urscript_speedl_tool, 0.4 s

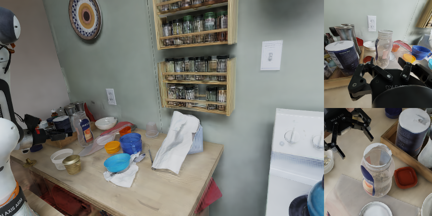R -534 400 879, 63 26 73, 76 -4 -64, 87. Camera 516, -3 34 94, 100 10 0

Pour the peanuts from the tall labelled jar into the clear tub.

speedl(in_tool([-0.007, -0.003, 0.071, 0.00, -0.01, 0.00]), a=5)
rq_move(0)
